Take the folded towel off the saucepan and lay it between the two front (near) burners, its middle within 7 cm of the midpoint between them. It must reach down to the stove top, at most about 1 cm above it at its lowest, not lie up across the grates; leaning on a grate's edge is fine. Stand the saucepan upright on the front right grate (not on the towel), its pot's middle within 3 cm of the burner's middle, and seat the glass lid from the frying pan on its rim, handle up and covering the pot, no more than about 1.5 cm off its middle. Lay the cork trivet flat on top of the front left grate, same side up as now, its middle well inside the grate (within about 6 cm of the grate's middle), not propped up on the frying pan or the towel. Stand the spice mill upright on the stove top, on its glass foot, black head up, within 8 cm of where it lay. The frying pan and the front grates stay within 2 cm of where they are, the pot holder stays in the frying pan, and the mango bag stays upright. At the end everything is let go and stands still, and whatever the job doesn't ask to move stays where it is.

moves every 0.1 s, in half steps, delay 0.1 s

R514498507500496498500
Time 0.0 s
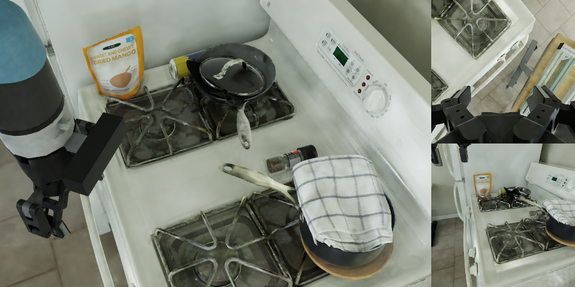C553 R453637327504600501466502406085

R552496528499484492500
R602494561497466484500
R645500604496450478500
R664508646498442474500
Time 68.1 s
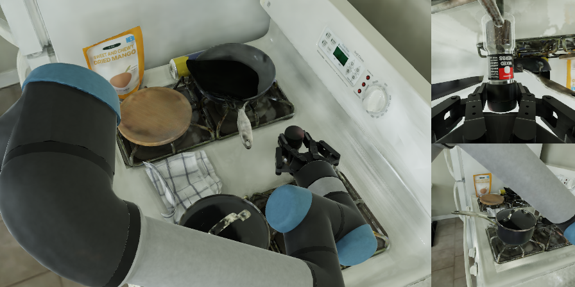C553 R540691401478522595402496478039

R500500500500500500521
R500500500500500500514
hold
hold
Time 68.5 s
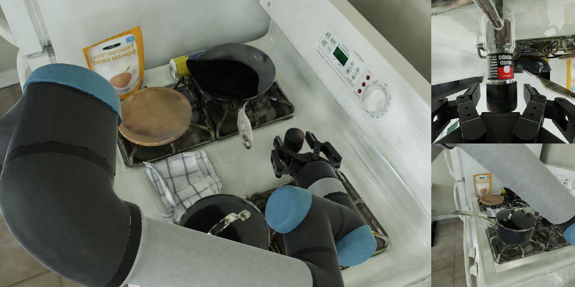C553 R539691401478522595402496478060

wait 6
R508480470
R514460443
R519440423
R517434425
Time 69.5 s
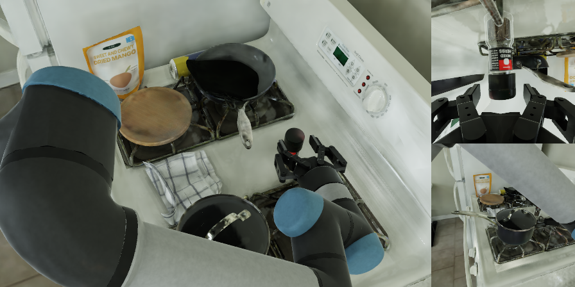C553 R541687394478521595402495478060

R517426429
R517420433
R511444461
R505470484
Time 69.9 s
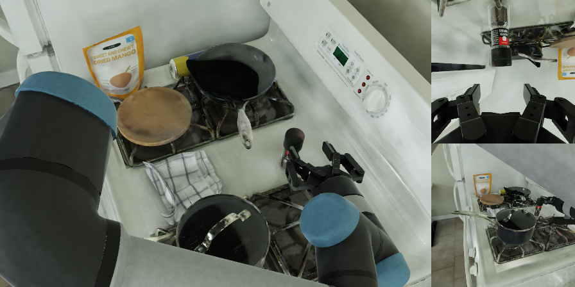C553 R544676382478521595402495478060

R500492500
R498492500
R498492500
R498494500
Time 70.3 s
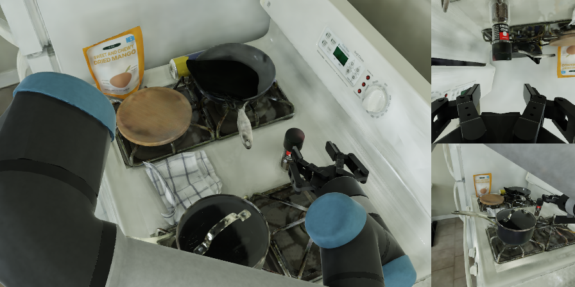C553 R544674381478522595402495478060

hold
hold
hold
hold
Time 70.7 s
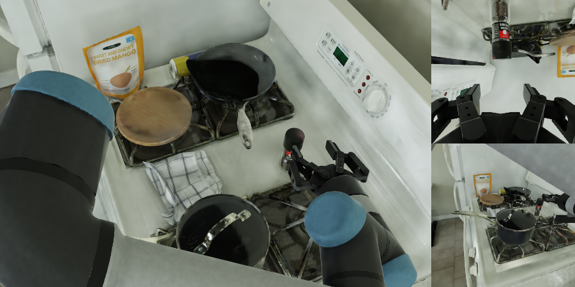C553 R544673381478522595402496478060

hold
hold
hold
hold
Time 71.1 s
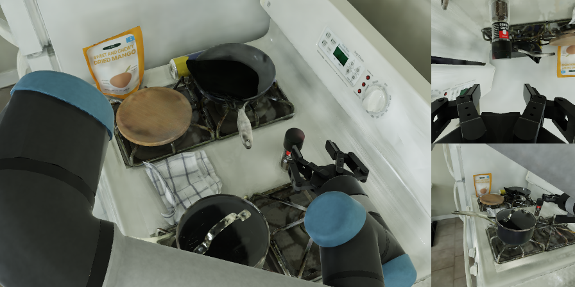C553 R544673381478522595402496478060

hold
hold
hold
hold
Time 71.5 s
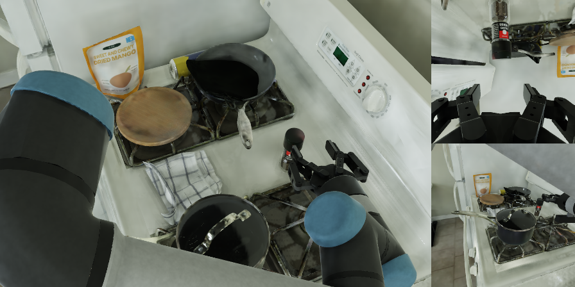C553 R544673381478522595402496478060

hold
hold
hold
hold
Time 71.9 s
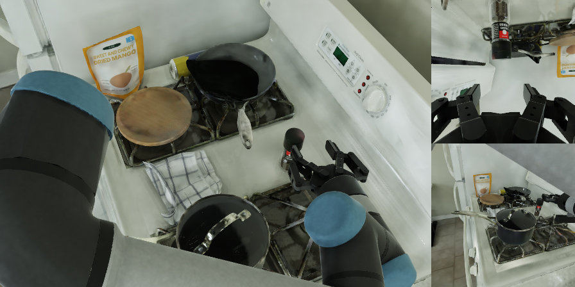C553 R544673381478522595402496478060

done
